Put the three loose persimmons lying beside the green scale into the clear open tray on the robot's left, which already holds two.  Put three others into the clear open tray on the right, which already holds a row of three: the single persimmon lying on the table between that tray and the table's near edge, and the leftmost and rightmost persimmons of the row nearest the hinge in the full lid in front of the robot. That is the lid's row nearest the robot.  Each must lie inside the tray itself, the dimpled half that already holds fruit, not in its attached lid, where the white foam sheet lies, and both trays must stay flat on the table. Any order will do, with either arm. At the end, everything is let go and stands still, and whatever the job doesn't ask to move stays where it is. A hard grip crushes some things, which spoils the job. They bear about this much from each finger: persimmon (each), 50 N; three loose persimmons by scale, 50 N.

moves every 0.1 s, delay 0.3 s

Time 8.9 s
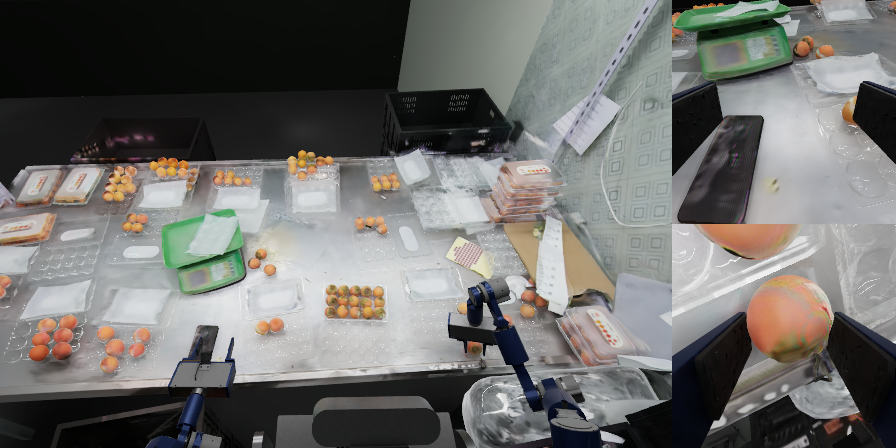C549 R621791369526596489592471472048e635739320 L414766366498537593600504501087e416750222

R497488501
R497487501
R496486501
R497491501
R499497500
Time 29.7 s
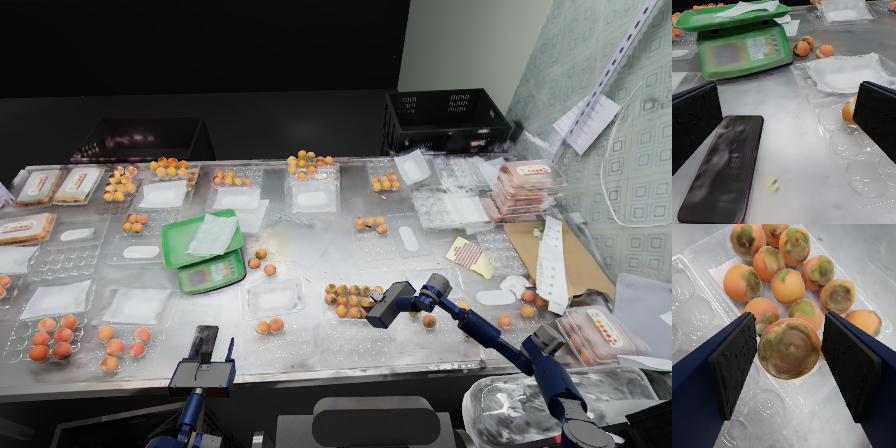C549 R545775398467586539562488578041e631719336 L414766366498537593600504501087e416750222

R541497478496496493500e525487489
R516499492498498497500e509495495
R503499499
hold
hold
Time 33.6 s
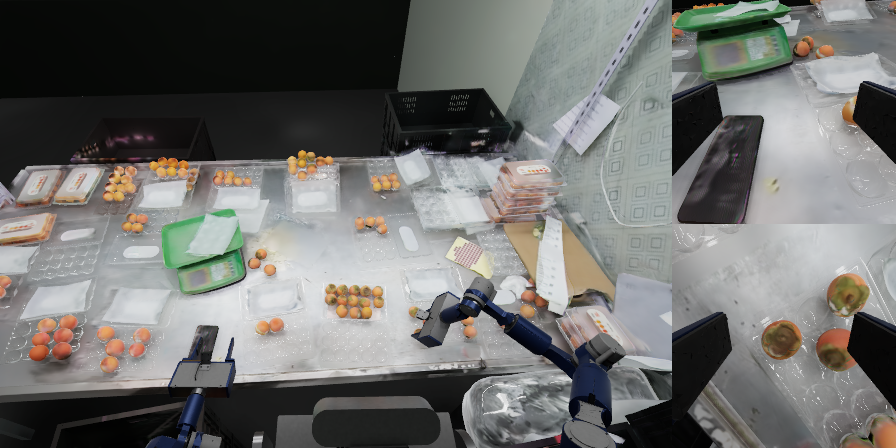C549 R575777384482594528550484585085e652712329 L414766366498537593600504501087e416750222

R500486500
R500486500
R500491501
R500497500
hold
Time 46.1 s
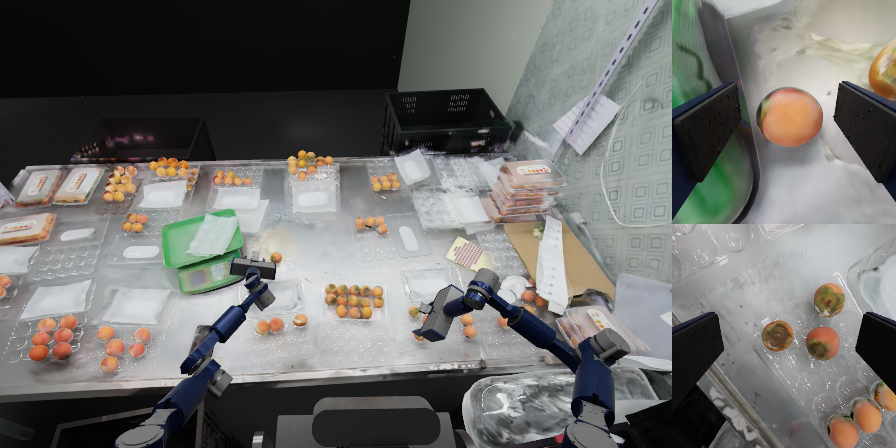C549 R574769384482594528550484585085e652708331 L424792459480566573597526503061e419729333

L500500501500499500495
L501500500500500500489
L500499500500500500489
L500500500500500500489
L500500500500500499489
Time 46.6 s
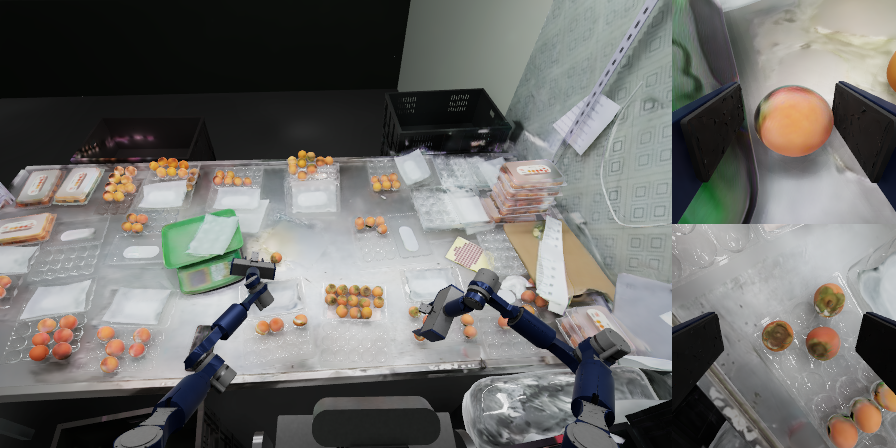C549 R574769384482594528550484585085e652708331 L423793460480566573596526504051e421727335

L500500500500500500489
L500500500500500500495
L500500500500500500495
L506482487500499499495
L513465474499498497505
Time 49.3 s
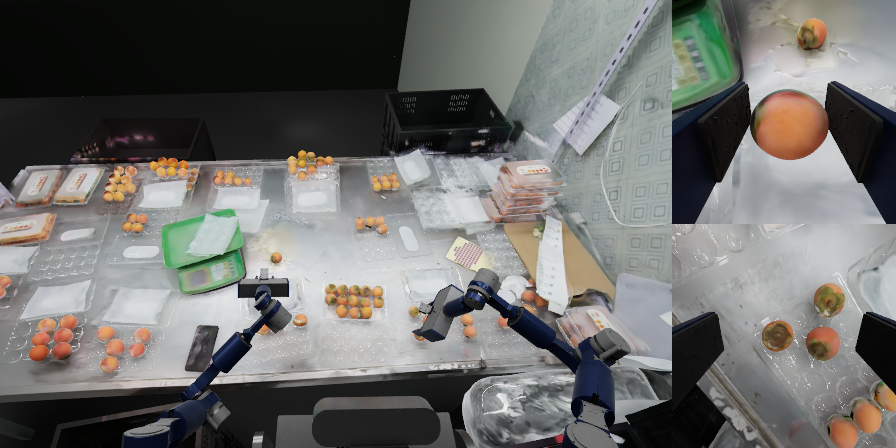C549 R574769384482594528550484585085e652708331 L444771421483573566599512512047e418746318

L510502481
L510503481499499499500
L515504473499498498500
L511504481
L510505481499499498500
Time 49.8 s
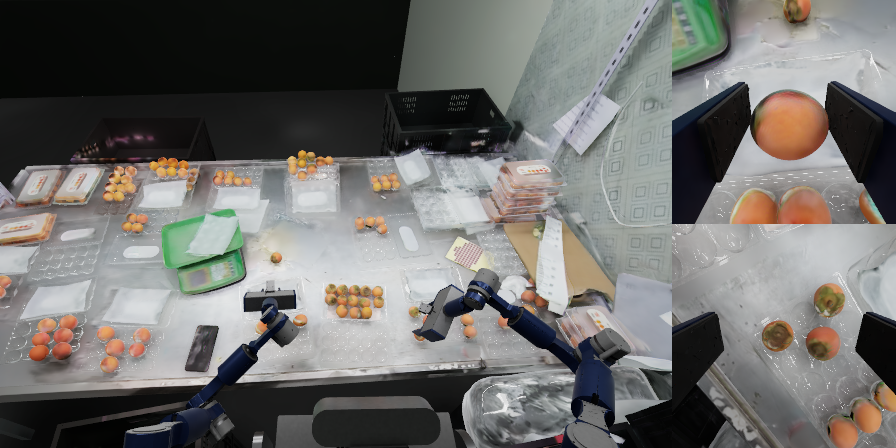C549 R574769384482594528550484585085e652708331 L449771410484574565599509514047e422750313

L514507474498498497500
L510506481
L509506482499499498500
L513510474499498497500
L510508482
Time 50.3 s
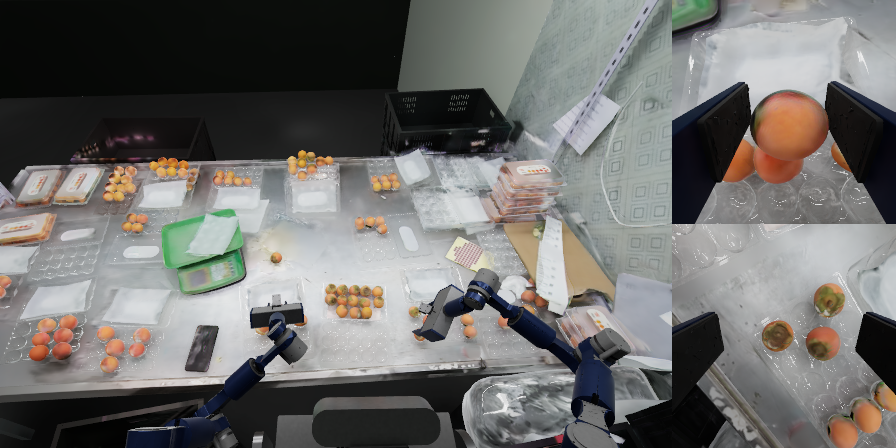C549 R574769384482594528550484585085e652708331 L457775398486577563599506516047e426754306

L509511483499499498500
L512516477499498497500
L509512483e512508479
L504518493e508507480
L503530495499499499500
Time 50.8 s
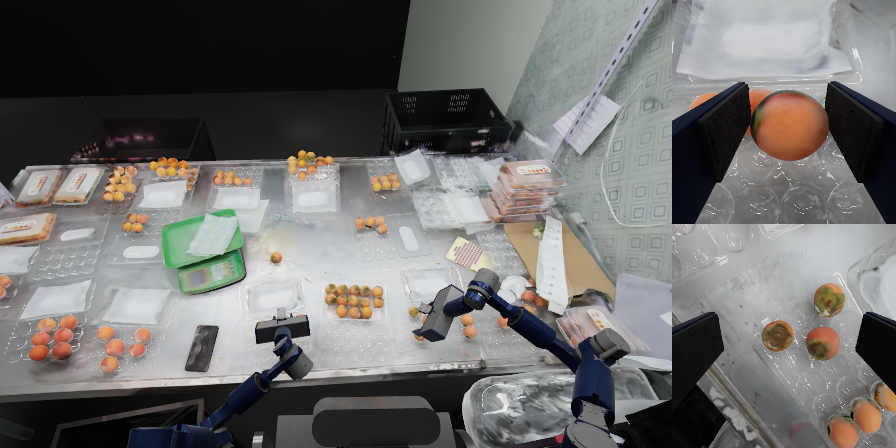C549 R574769384482594528550484585085e652708331 L462780387487578561598501519047e429757299

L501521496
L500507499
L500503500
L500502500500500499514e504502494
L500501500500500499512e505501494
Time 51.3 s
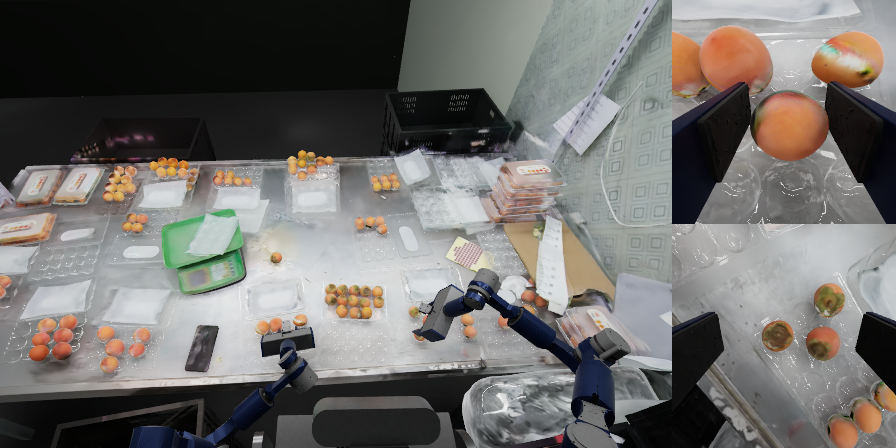C549 R574769384482594528550484585085e652708331 L465789384488579560598500520047e431760292

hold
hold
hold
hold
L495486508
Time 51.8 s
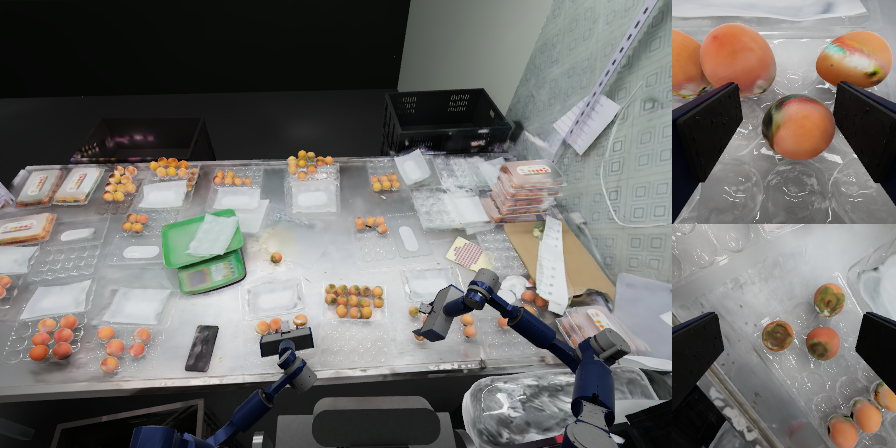C549 R574769384482594528550484585085e652708331 L464790385488579560598500520059e431760292

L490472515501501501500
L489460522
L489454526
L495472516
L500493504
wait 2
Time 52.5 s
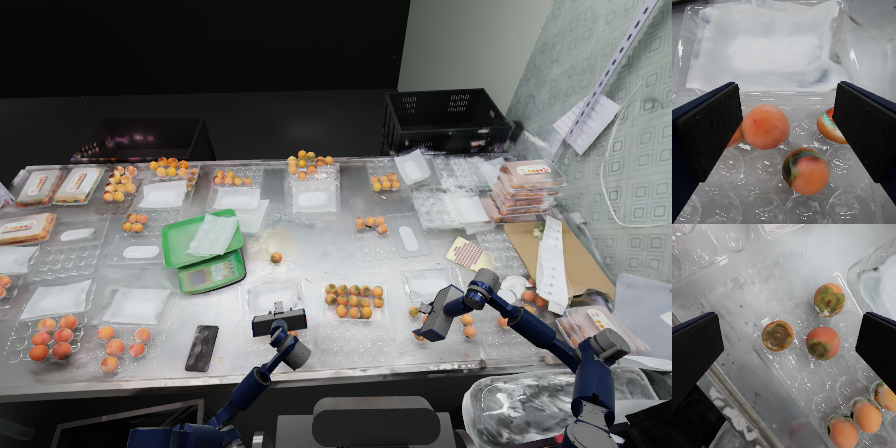C549 R574769384482594528550484585085e652708331 L459772395488578562598500519059e433756302

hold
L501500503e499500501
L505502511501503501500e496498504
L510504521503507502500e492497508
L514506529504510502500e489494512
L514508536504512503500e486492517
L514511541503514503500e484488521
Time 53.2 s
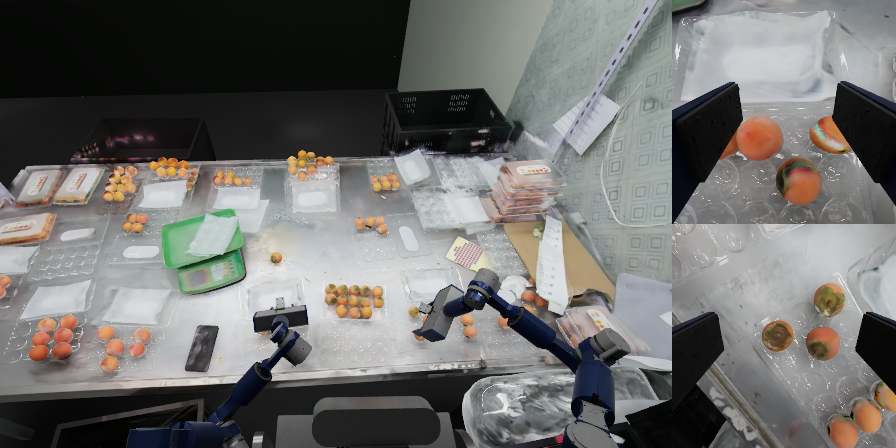C549 R575769384482594528550484585085e652708331 L462773399490577563599501514059e431754306

L511513544503513503500e482486523
L506513546504512502500e481484523
L499513547504511501500e480482523
L491511547503509499500e479480522
L484506547503507498500e480479521
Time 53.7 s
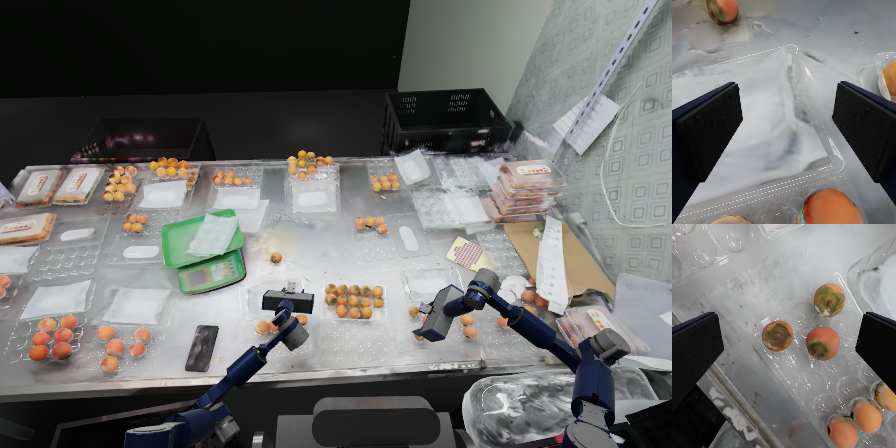C549 R575769384482594528550484585085e652708331 L468780421503572569599506489059e423747315

L477501546504505497500e480478520
L472497543505503496500e480479517
L469493540505501496500e483480515
L469489534505500496500e486482512
L472488528505499496500e488485509
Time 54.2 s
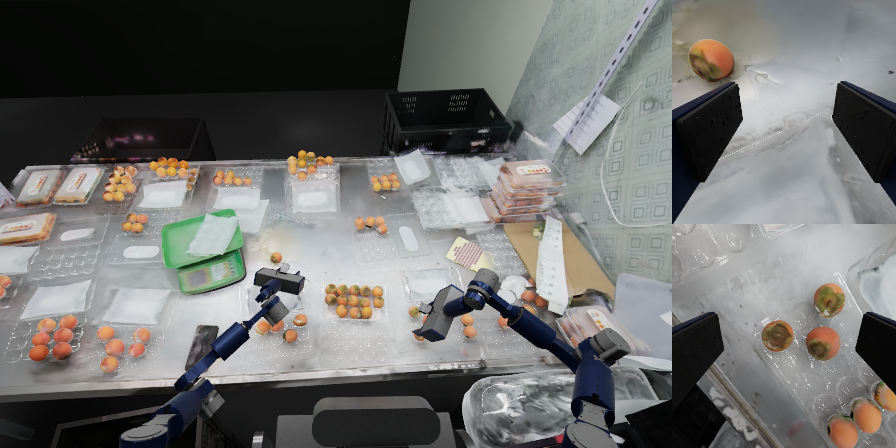C549 R574769384482594528550484585085e652708331 L459784445514567573597503478059e412737326

L478490521504498497500e491488507
L487493512e495493504
L495497504e498497501
hold
hold
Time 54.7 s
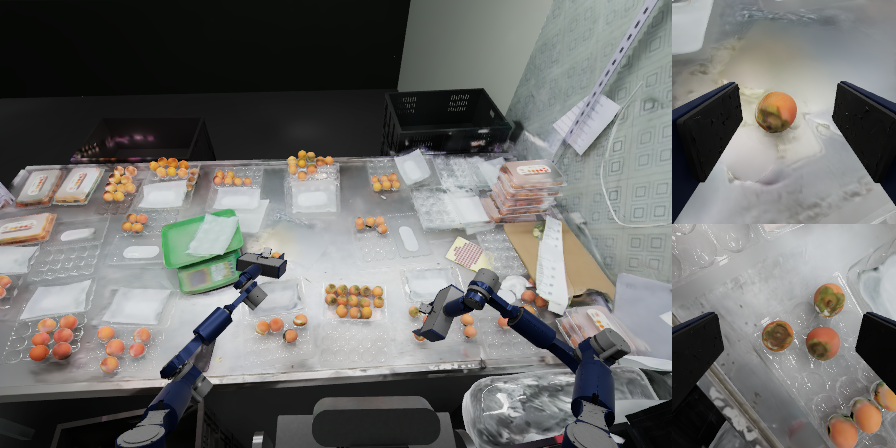C549 R574769384482594528550484585085e652708331 L445780458517561578598500479059e407730330

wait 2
L500510505
L499520510501499500500
L499523511
L500524510
L501521508
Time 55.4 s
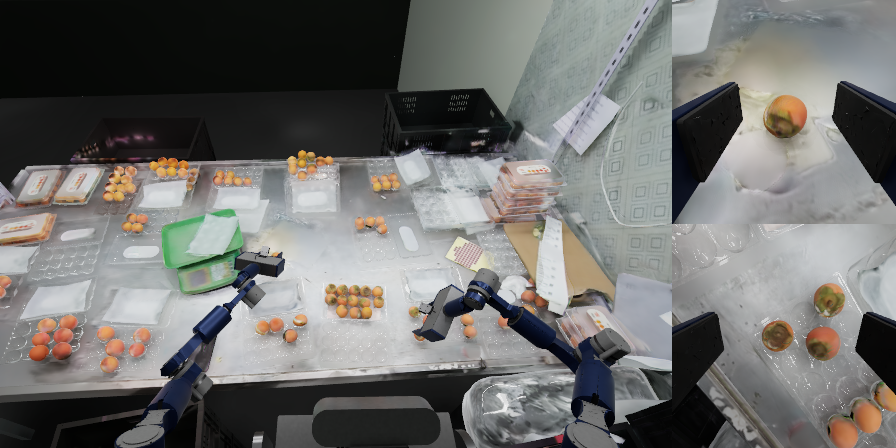C549 R574769384482594528550484585085e652708331 L443784461515560578598500481059e409728332

L503519506
L502511504
L502503502
L501501501501500500495
L500501500501500500495
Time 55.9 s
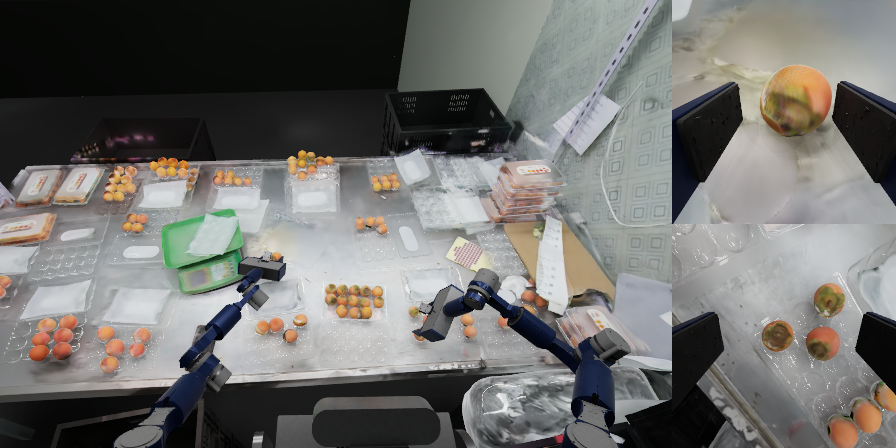C549 R574769384482594528550484585085e652708331 L443795464515560578598500481059e418726335

L500500500500500500489
L501500500500500500489
L500500500500500500489
L500500500500500500489
L500500500500500500489
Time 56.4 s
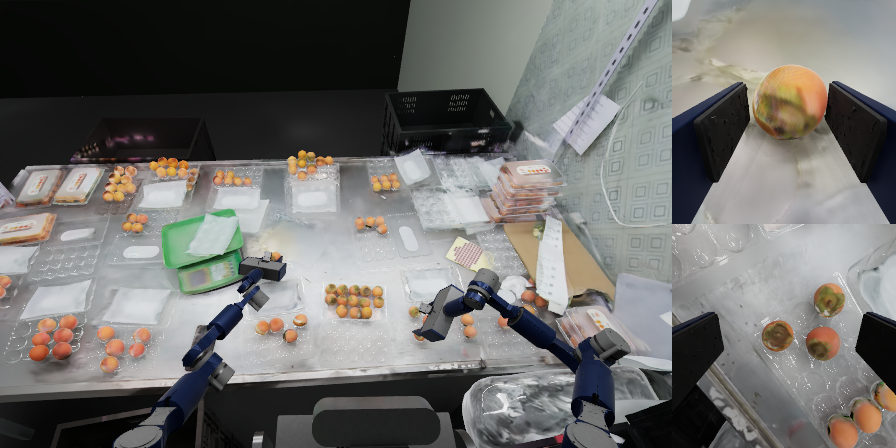C549 R574769384482594528550484585085e652708331 L444795465515559579598501481046e420725336

L500500500500500500495
L500500500500500500495
L499479492497499500495
L497459484494497500505
L493460472491497501500
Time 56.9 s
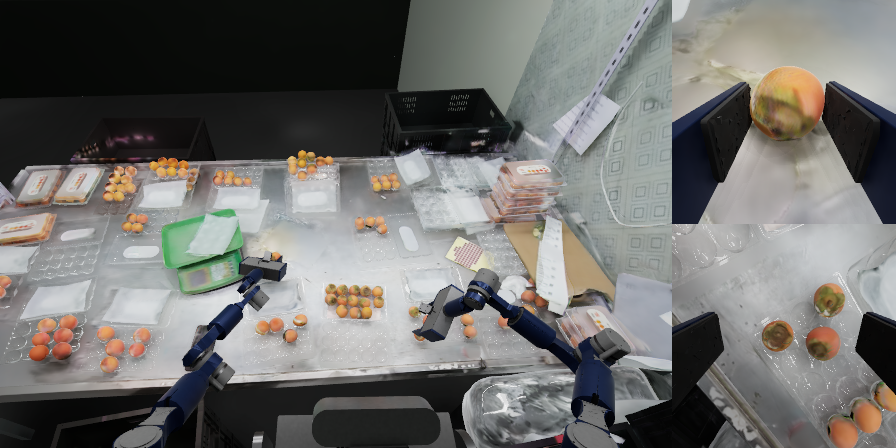C549 R574769384482594528550484585085e652708331 L444795465515559579598500481045e417726335

L491467464490496501500
L494483479494498501500
L498497495
hold
hold
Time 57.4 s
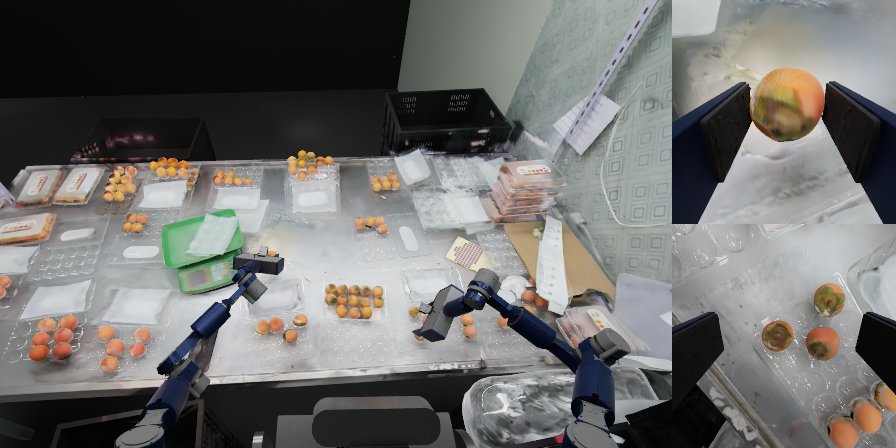C549 R575769384482594528550484585085e652708331 L443777453512569571599498485045e405728332

hold
L497488483496498500500
L494477467492497500500
L494480466492497501500
L493488467493497501500
L496493480496499500500
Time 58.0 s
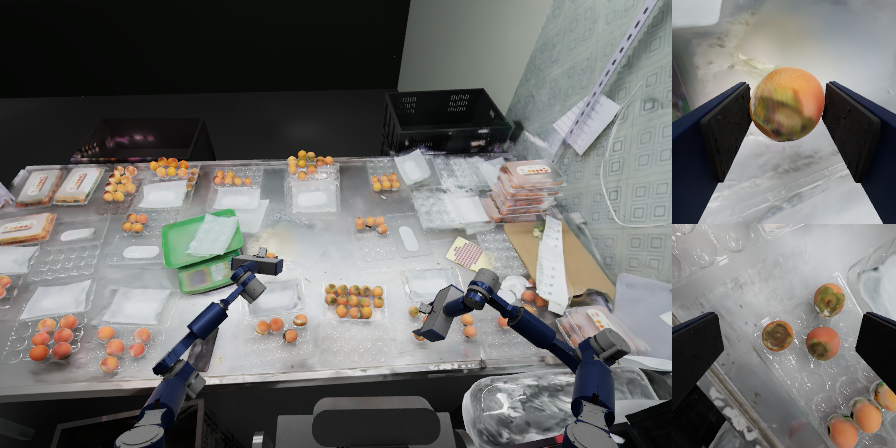C549 R575769384482594528550484585085e652708331 L442772445510574567599498487045e401727331

L496495480496499501500
L496494470494498501500
L497497480496498500500
L496499480496498500500
L495499469494498501500
